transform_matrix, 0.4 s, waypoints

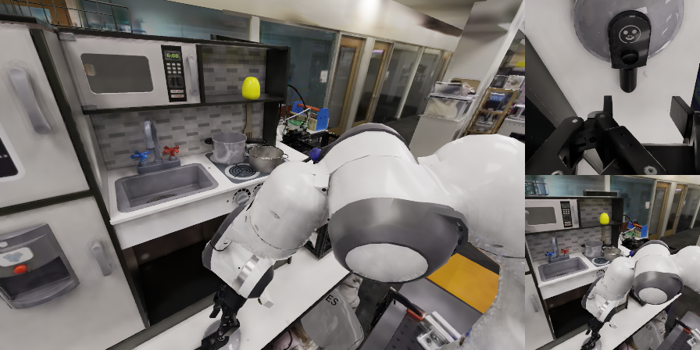R 511 314 115, 11 51 -86, -96 28 4, 57. Camera 154 464 859, 66 -58 -48, -64 -77 5
matrix: -0.262 -0.959 0.109 0.511 -0.816 0.280 0.507 0.314 -0.516 0.044 -0.855 0.115; gripper: 0.057

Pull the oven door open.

matrix: -0.787 -0.531 0.313 0.519 -0.175 0.679 0.713 0.258 -0.592 0.506 -0.627 0.195
